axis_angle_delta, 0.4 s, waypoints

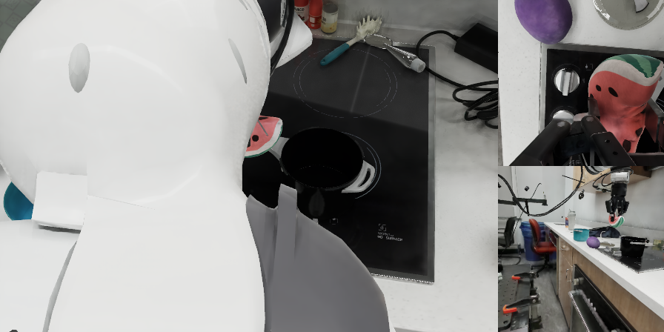R 627 64 164, 5 0 -100, 99 9 5, 42. Camera 70 -61 755, 63 14 -76, 18 -98 -3

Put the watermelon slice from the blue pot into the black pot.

position: 2.8 -8.3 -0.1; rotation: -0.03 0.38 0.92 6.3; gripper: 2.5
